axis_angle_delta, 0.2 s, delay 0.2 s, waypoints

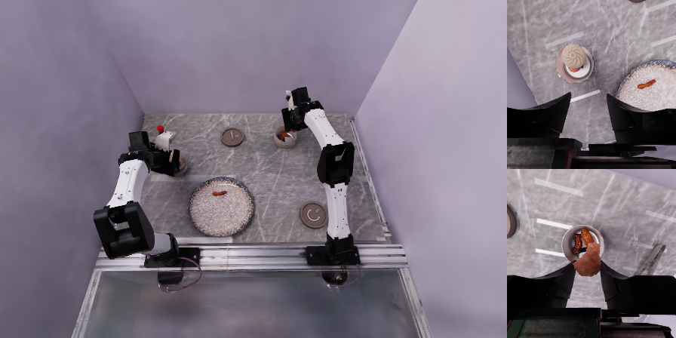R 551 -186 113, 53 10 -84, 22 -98 2, 49. L 327 339 139, 58 -19 -79, -32 -95 0, 75. Camera -177 20 954, 52 -2 -86, -1 -100 2

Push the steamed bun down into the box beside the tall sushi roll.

right position: 0.6 1.0 0.9; rotation: 0.58 -0.74 0.36 3.3; gripper: 4.2
left position: 0.0 0.0 0.0; rotation: -0.30 0.94 -0.16 0.3; gripper: 7.6
